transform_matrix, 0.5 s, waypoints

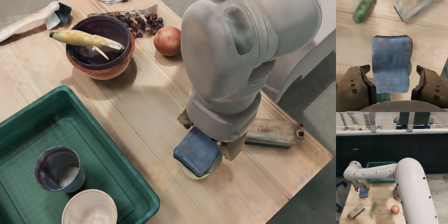R 551 218 120, -1 1 -100, -11 99 1, 98. Camera 731 315 597, -30 -34 -89, -74 67 0
matrix: -0.994 -0.106 -0.008 0.551 -0.106 0.994 0.007 0.218 0.007 0.008 -1.000 0.120; gripper: 0.098

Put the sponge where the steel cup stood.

matrix: -0.994 -0.108 -0.004 0.551 -0.108 0.994 0.001 0.217 0.004 0.001 -1.000 0.101
